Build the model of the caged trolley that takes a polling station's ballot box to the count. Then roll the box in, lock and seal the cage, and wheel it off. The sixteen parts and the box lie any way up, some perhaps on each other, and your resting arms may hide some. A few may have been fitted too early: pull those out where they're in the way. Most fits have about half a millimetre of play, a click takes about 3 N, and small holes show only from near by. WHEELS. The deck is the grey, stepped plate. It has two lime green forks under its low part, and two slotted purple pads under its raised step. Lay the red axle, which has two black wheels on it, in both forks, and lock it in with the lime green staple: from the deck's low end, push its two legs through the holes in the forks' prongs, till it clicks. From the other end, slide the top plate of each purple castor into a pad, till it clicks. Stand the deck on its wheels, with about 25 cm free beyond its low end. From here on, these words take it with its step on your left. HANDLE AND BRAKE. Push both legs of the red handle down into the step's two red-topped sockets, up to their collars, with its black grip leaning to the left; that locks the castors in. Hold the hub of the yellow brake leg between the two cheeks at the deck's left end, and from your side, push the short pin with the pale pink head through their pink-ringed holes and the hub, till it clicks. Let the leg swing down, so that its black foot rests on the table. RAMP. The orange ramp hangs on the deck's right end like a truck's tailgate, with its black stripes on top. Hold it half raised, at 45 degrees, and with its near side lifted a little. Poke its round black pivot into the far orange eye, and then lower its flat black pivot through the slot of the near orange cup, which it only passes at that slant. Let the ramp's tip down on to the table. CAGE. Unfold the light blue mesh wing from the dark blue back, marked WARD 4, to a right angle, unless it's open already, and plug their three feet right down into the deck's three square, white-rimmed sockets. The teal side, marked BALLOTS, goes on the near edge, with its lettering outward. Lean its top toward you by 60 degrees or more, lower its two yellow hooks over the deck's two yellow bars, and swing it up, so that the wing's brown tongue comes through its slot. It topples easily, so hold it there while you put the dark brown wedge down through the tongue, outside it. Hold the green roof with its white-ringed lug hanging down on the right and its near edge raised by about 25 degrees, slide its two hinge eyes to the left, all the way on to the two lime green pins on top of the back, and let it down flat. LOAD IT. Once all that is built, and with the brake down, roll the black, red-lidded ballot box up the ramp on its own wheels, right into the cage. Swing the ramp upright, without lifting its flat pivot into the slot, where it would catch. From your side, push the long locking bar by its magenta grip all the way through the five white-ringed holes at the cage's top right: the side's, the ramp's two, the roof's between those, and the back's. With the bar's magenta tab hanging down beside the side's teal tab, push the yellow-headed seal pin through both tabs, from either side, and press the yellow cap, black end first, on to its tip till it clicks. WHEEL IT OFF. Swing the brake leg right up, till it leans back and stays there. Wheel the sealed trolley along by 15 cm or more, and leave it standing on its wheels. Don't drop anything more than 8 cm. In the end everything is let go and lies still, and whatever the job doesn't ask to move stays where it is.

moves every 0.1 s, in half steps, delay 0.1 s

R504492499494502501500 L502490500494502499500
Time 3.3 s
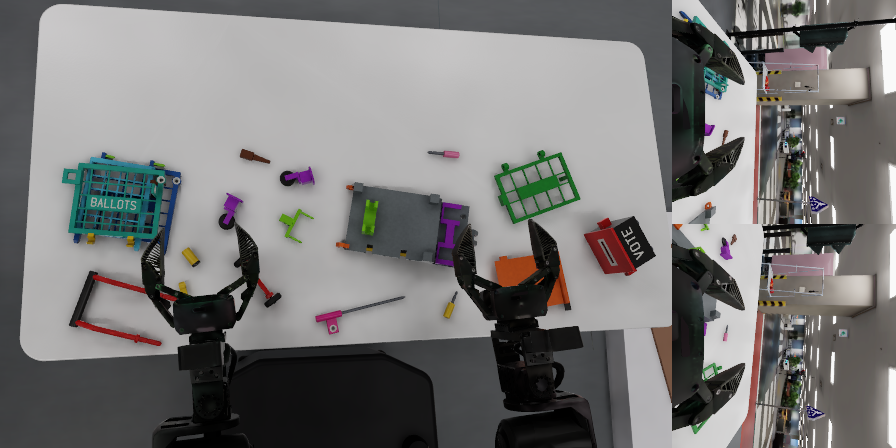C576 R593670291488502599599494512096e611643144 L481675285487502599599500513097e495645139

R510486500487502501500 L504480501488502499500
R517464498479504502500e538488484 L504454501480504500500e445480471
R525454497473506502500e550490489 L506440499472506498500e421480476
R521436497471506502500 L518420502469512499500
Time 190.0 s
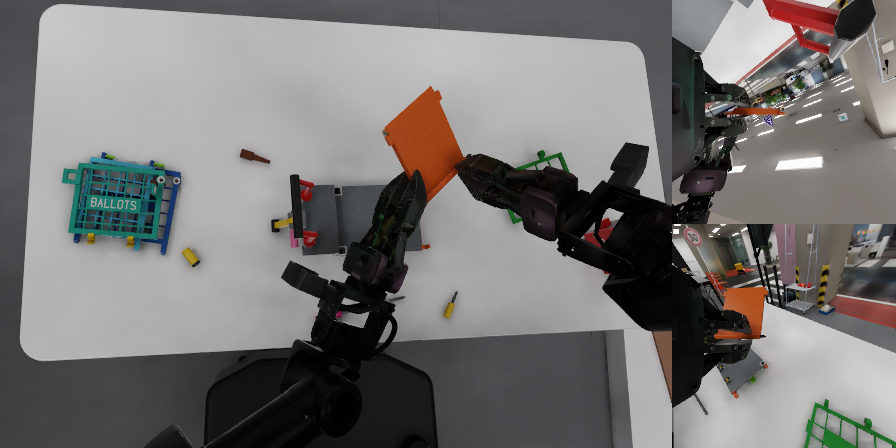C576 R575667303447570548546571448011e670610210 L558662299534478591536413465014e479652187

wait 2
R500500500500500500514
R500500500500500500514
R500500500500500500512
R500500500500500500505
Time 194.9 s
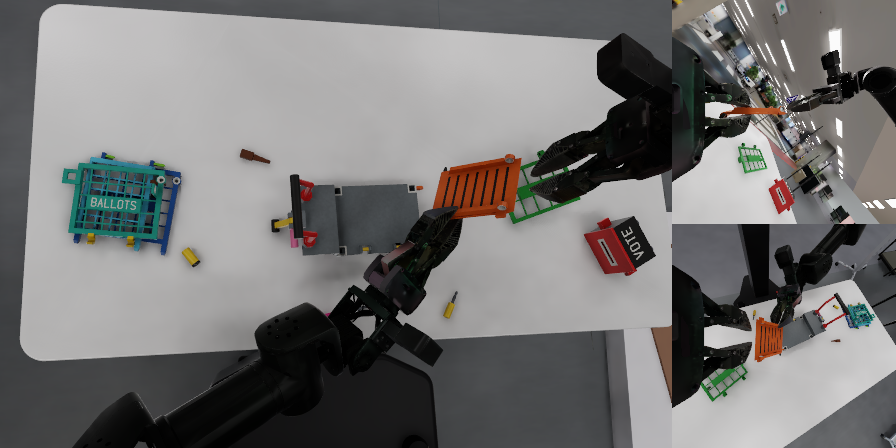C576 R596651294468593485526524593024e658575238 L579671289563490577565561455014e469646198

L537492518517502533490
L524490512510500519490
R498508498 L523488509510500512490
R495518497 L523496509511500517490
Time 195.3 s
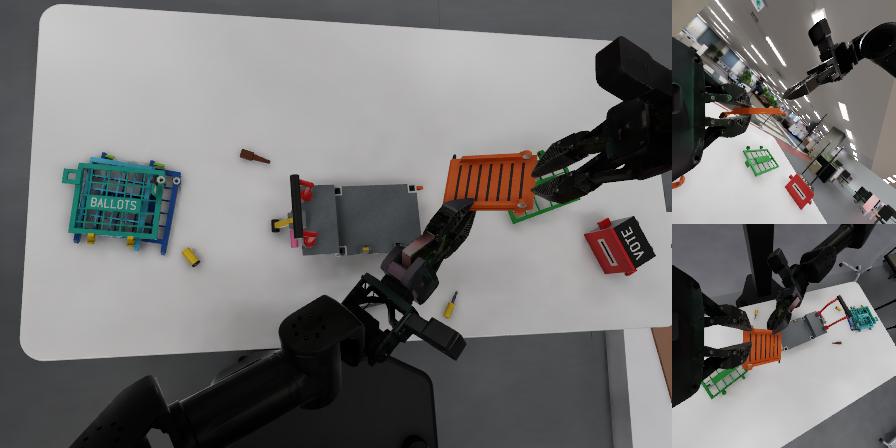C576 R596652294468594485526523594024e658575238 L584671292564494576553575461014e471646202

R493522494 L524494512511502517490
R495514497 L515494505506502510490
R493510496 L509494504503500505490
R492512498 L508496502503500505490
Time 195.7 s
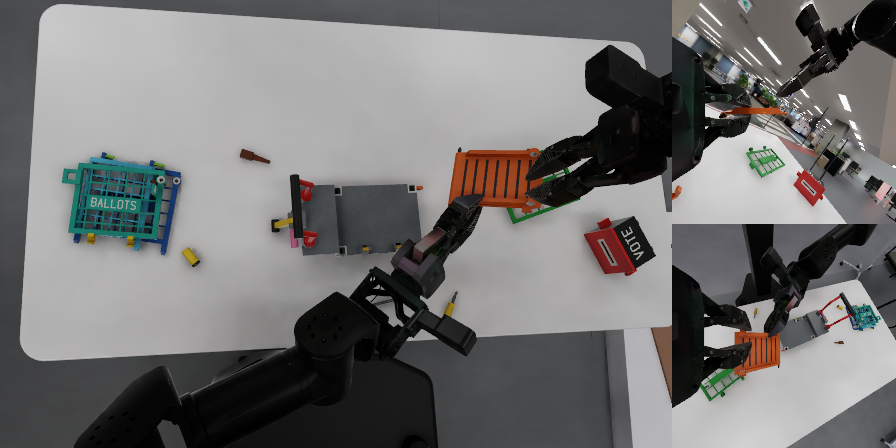C576 R596655294468594485526524594024e658577238 L587671293565496576546581465014e473645204

R491514496 L510494502
R491514496 L510494502503502503490
R493514496 L509496504503502505490
R495510497 L508496502
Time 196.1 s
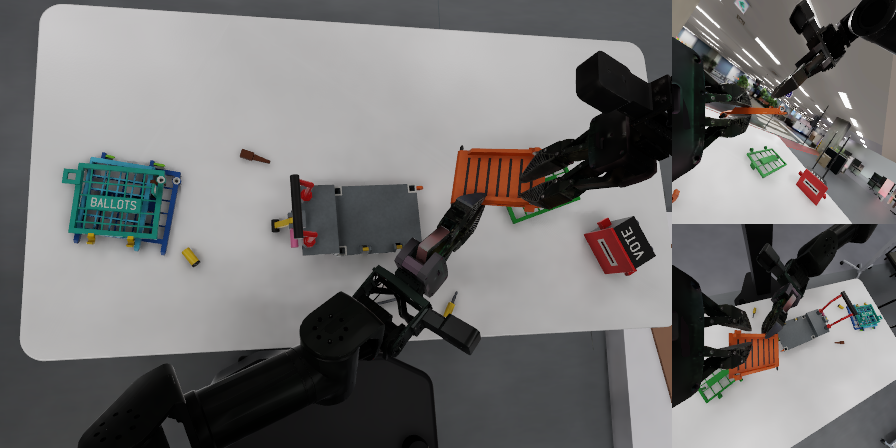C576 R595657293468594485526523594024e657578239 L588671294565497576544583466014e474645204

R496504499 L504494501
R496500499 L504496499
L502496498
L502496498
L502496498
hold
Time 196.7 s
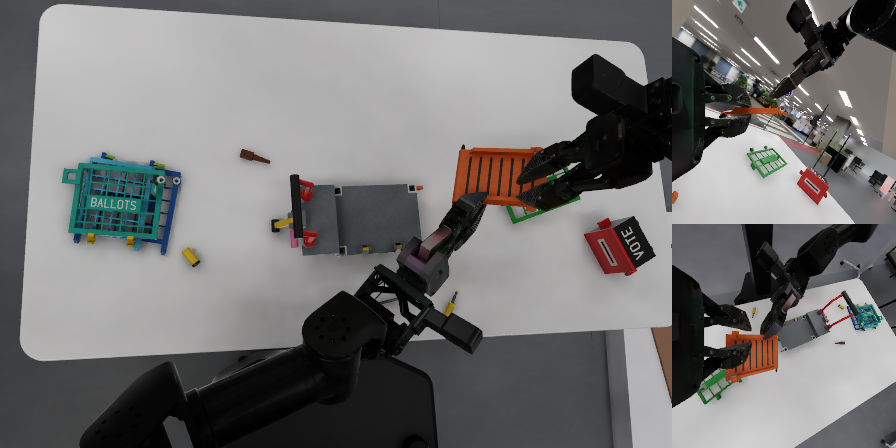C576 R595658293468594485526524594024e657578239 L589670294565497576543584466014e474645205

hold
hold
R497498505
R494498509498498498500
R496498507
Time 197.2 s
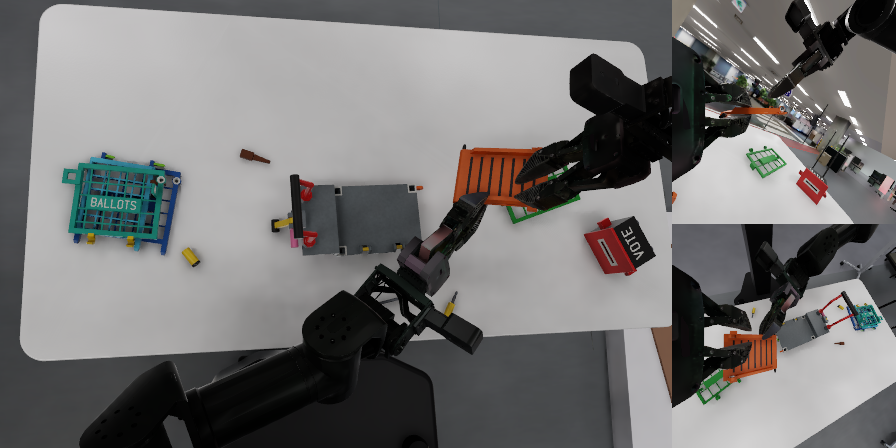C576 R594658293468594485525524594024e657578239 L589670294565497576543584466014e474645205

R501498504
R503498503
R504498501
R504498501
R503498503
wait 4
R498506498502500500500
R497510495504500501500
